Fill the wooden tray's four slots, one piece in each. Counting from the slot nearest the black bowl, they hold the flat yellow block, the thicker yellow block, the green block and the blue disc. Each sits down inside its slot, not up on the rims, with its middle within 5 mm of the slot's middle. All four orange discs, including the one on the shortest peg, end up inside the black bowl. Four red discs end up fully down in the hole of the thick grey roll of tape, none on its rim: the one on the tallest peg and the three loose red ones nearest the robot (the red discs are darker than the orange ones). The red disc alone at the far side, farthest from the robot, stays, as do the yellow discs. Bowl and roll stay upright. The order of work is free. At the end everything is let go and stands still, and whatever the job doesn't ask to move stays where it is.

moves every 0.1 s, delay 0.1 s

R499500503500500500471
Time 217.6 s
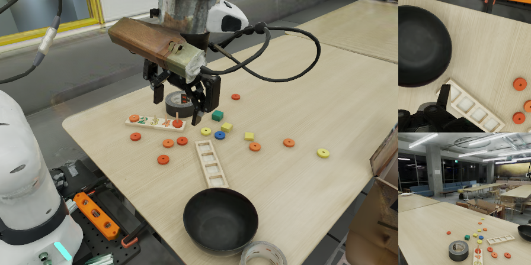C536 R493571363486599505419486557084e390499317

R498500506500500500471
R491500523500500499474
R485500539499500498484
R476501562499500497493
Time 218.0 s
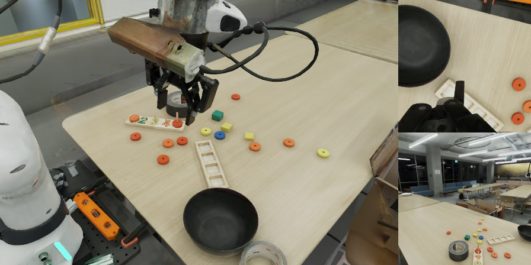C536 R492572366486599504419486556055e390499317

R471502578499500495500
R466515586500500495500
R462528587500500494500
R459550584500501495500
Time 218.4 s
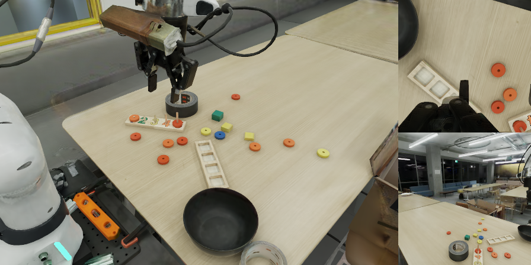C536 R482574390490599503417490555055e392498318

R458567581499501495500
R456583578499501496500
R454593577499501496500
R452597574499501497500
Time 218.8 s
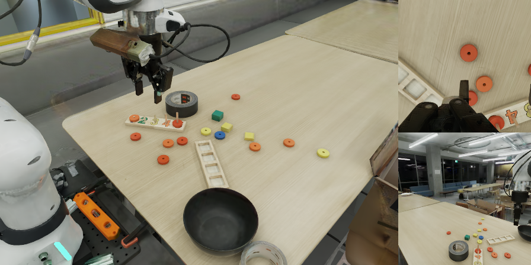C536 R468595414496600502416496554055e398494325

R450598573498501497500
R455589564498501498500
R460581558
R472562543500502500500
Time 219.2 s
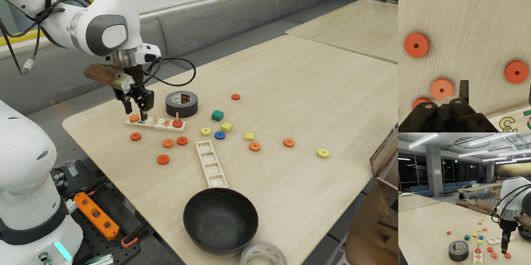C536 R454622432501600500415501553055e409490342

R484546531
R495525521
R500511515
R502502511
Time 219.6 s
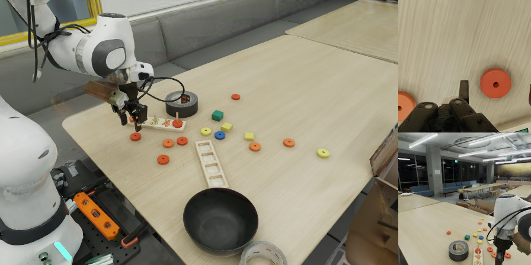C536 R449633437499600499416500554055e417489356

R503499509
R502498508
R501500506
R501501504
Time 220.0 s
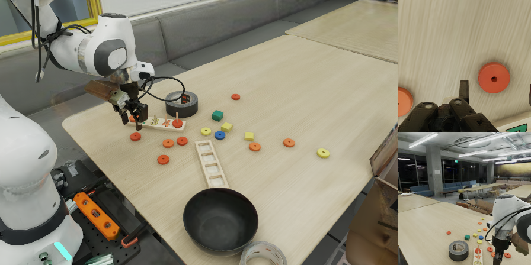C536 R450633439500600500416500555055e418489357

R500502502
hold
hold
hold
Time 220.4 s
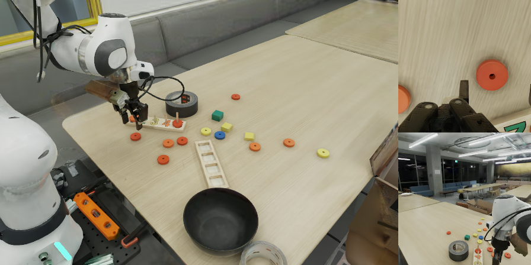C536 R450633439500600500416500555055e419490358

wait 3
R502505501
R502511504
R502521504
R501529505
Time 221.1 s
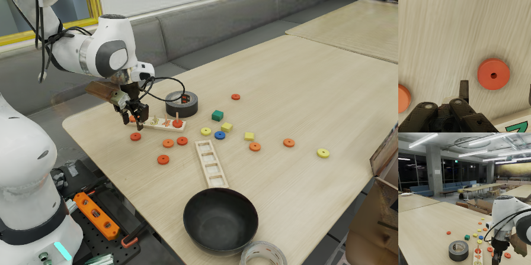C536 R450635440501600501416501555055e420490360

R500531504
R499529504
R499521502
R499514501
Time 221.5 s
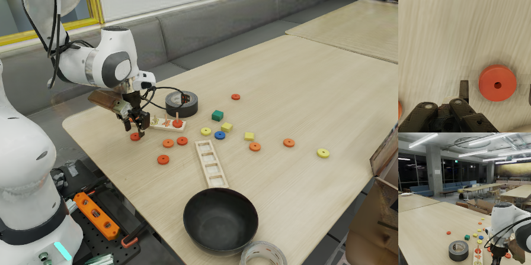C536 R450643441501600500416500555055e425492366

R500507500
R501503500
hold
hold
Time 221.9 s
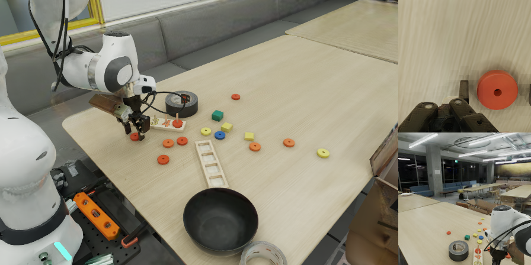C536 R450645441500600500416500555055e427493369

hold
hold
R501500499499500500460
R501500499499500500460
R501500499499500500460
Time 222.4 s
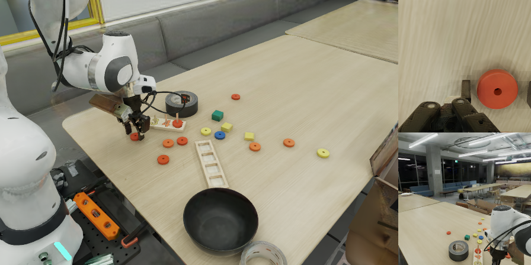C536 R450645441500600500416500555039e427493369

R501501499499500500460
R501501499499500500464
R500501499499500500464
R499501499499500501464
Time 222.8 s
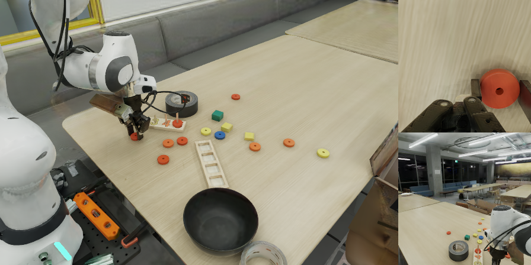C536 R450645441501600500416500555036e427493369

hold
hold
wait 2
R501493501
R502485503
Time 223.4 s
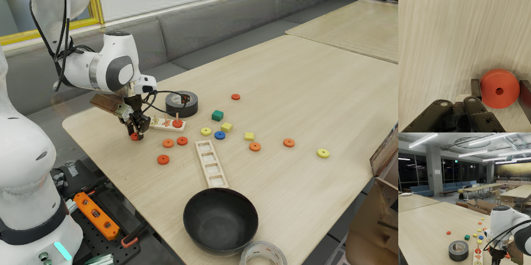C536 R451645441500600499416501555036e427493369

R512467516
R522450528
R537440546
R547436558
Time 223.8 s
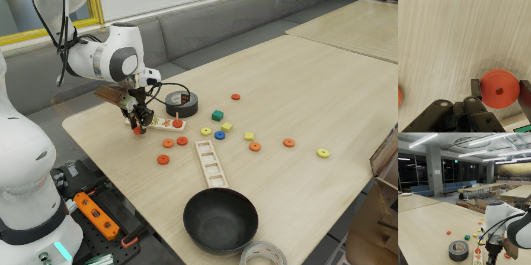C536 R456636447500600498417501556036e427492368

R553451566
R556468570
R557488572
R559501574
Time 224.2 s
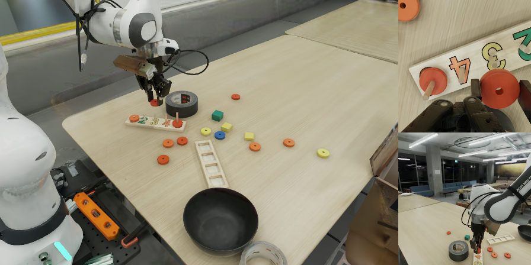C536 R471622466500600500417500556036e431495372

R553514568
R548521562
R534523545
R522522532
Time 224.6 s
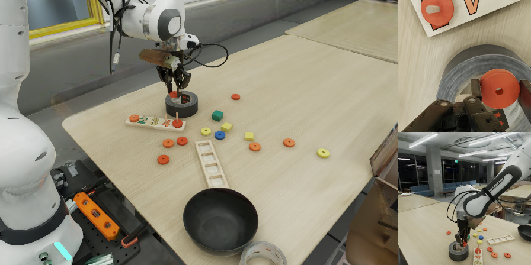C536 R485628482499600499417500556036e442503385

R512511520
R506501513501498498490
R504493509501498498490
R502489506502498498490
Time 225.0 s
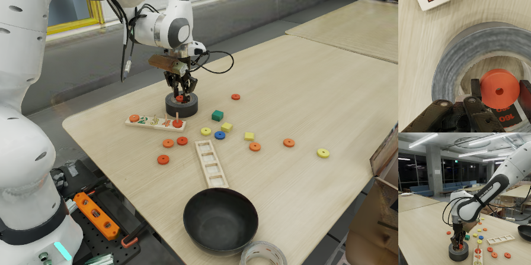C536 R487633486498600499417499556036e446509391

R502489505501498498490
R501490504501498498490
R500491503
R499493501
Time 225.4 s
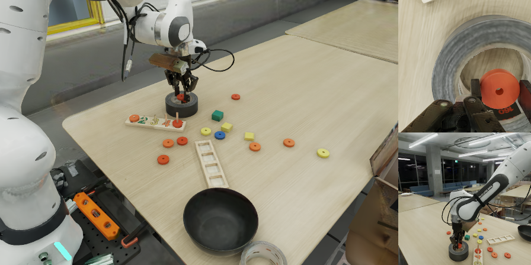C536 R488632487500600500417500555036e446509391

R499495499
R499496497
R499498497
R499500497
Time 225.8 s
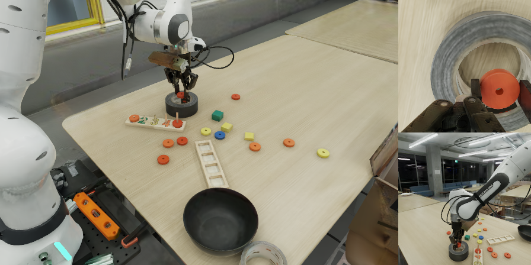C536 R488630488500600500416500555036e446509391

R499501497
R499501497
R499501498
R499501498
hold
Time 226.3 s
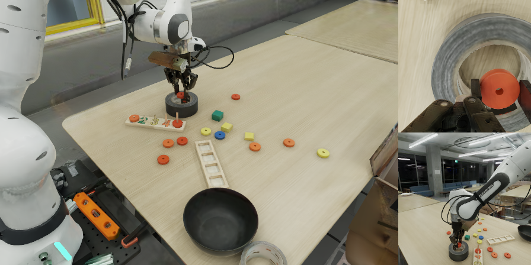C536 R488631487500600499416500555036e446508390

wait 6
R502505503
R503511504
R503519505
R503526505
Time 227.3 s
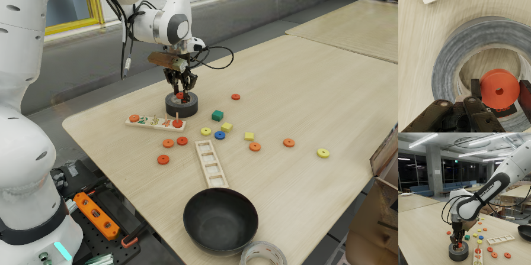C536 R487631486500600499416501555036e446509391

R503529505
R503529504
R503522504
R502516504
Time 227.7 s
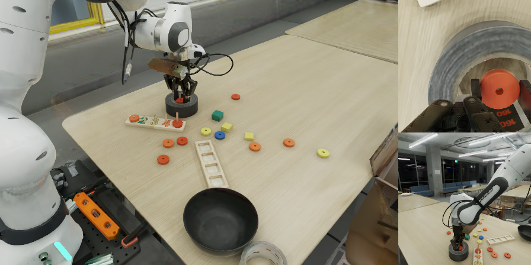C536 R487638486499600499416500554036e447510392

R502510505
R502507505
R503506506501500499514
R503505506501501499505
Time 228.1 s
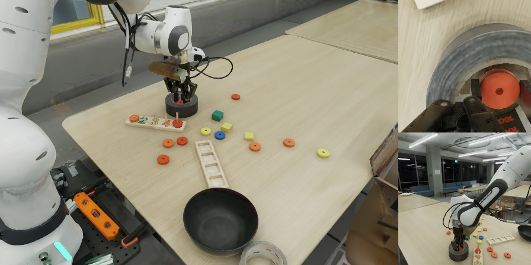C536 R487639485499600499416500554036e447511393

R503505506501501499505
R503505506
R502506505
R502505504
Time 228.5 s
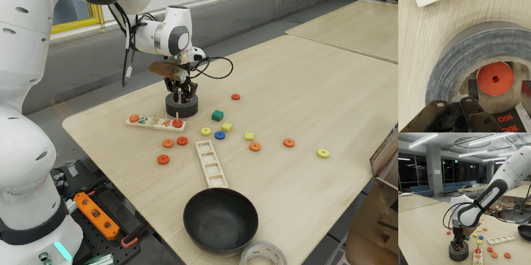C536 R487640486500600499416500554041e448511393

R501503504
R501501504
R501499503
R501498503
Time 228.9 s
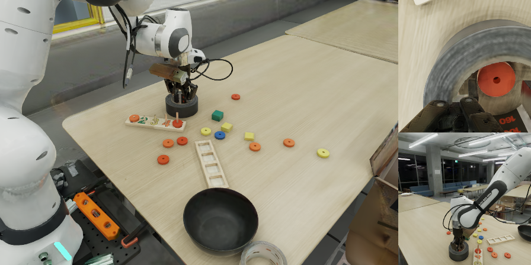C536 R487641486500600500416500555041e448512394

hold
R499492498
R498486495
R497469494
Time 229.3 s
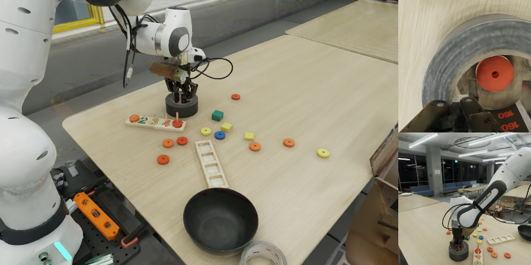C536 R488640488501600500417500555041e447511393

R496453493
R491442491499501501514
R484438489499501502514
R464451479499505503512
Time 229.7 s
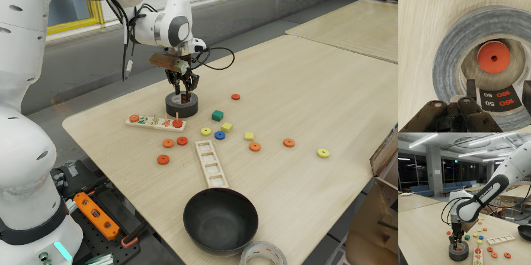C536 R489627488503600501417502555053e444507390

R448465469499507503500
R429482456498510503500
R418492446498512503500
R414501442499513502500
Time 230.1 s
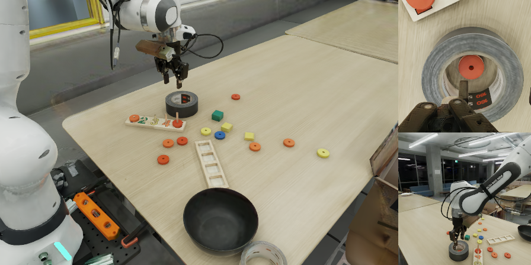C536 R474620483501600499422501562055e437500382

R415508441501514501500
R427521445501513501500
R438532450501511501500
R459532461501508501500
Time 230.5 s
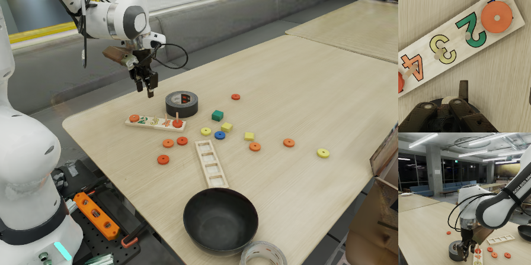C536 R450626470501600499430502572055e428495375

R474530471501506501500
R487517481501504501500
R494508487
R496503492
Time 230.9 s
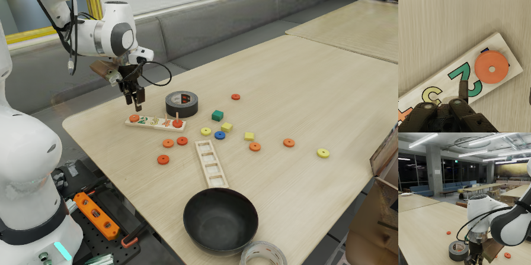C536 R446632465501600499433501574055e427494374

R497501493
R497501493
R497501493
R497501493
R498500494
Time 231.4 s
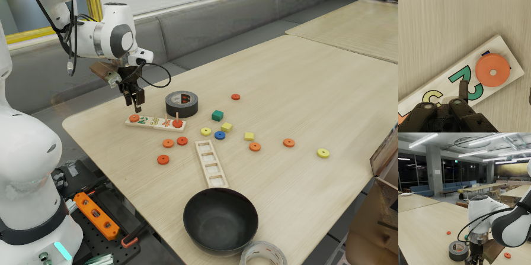C536 R445633465501600499433501574055e426494374

R498498496
R499497497
R500497499
hold
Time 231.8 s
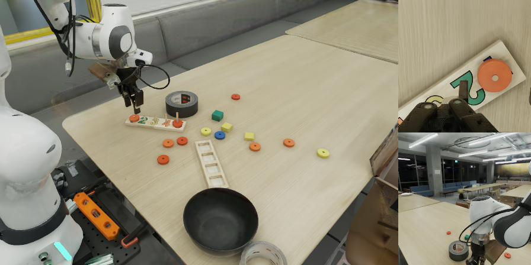C536 R445632464500600500434500575055e426494373

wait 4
R500506502
R501510504
R501519505
R501526506
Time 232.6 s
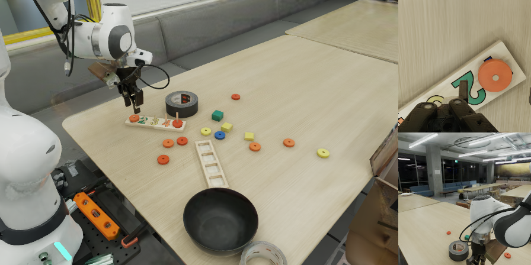C536 R445633464500600500434500575055e427494374

R501529505
R502528503
R503522502
R504515501
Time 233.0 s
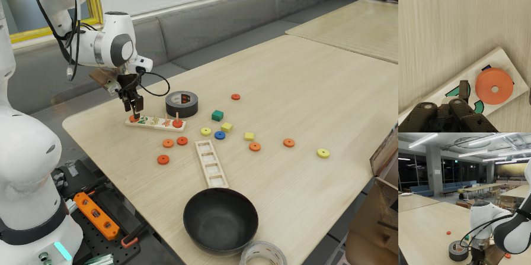C536 R444640464499600500433499575055e428496377

R505510502
R505507502
R505505502
R505505502
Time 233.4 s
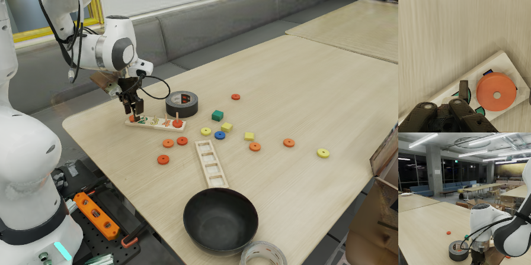C536 R444641464498600500433499574055e429497379

R505505502
R505505502
R503505502500500498460
R501504502500500499460
R500502502500500500460
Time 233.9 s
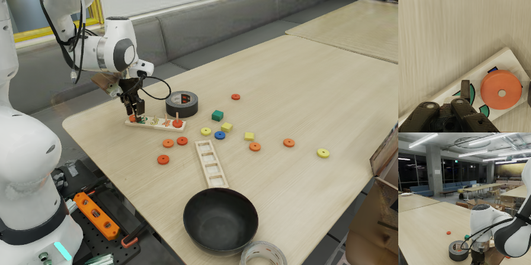C536 R445642464500600500433500575043e430497379

R499501502500500500460
R499500502500500500464
R499500502500500500464
R499500502500500500464
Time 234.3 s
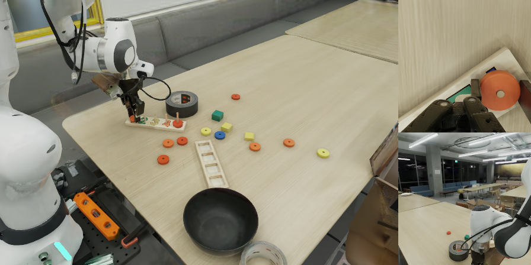C536 R445642464500600500434500575036e430497380

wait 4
R499495498
R498490496
R498478495
R498466495
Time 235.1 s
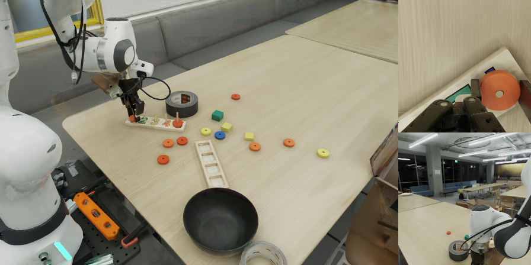C536 R445642464500600500433500575036e429497378

R499453494
R499445493
R508445479
R516450466
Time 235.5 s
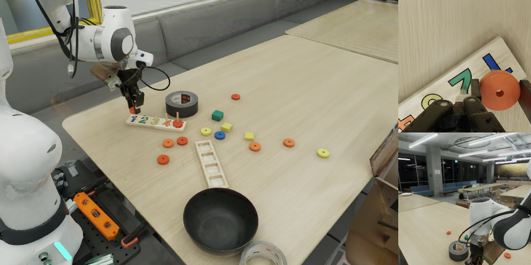C536 R447630465502600501435500576036e426494372

R528463444498498502490
R539476426
R544486413
R545492408
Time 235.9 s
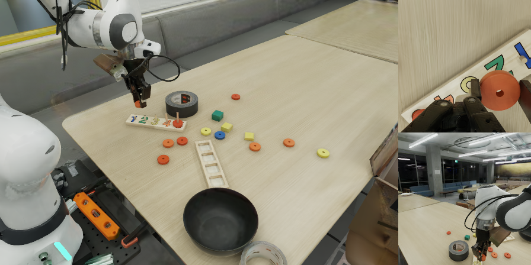C536 R458622452501600500434501575036e422490360

R542493407
R540494409
R539494411
R539494412
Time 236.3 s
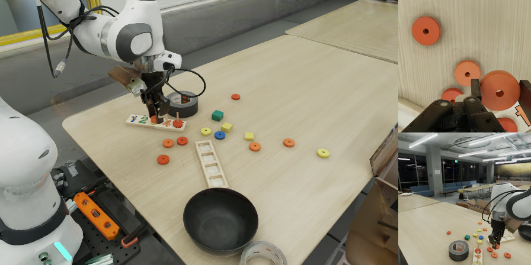C536 R476622425500600499435501576036e418489347

R540494413
R540495413
R540495414
R539496416
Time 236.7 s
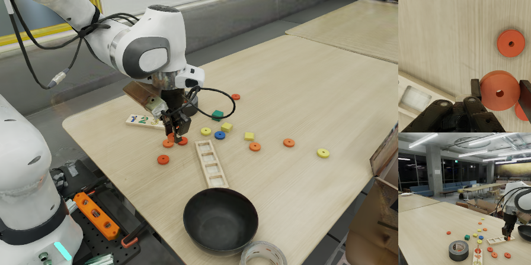C536 R490622404501600500435500576036e416489340

R539496417
R539497418
R539497420
R542496422
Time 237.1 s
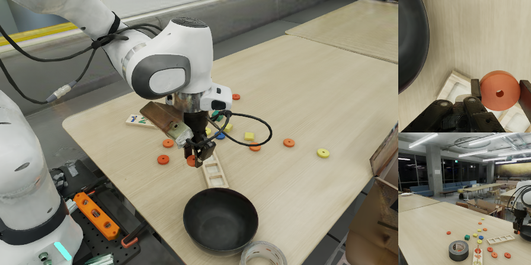C536 R504621379501600500435500576036e416489337

R542499427499497501490
R541502431499497502490
R531518446498497502490
R523532460498497502490
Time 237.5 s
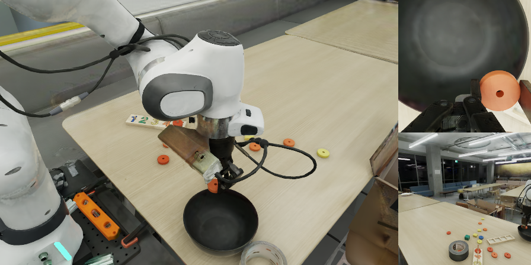C536 R517621358502600501435501576036e421490337

R514548479499497502490
R508558491
R504553498
R502545500
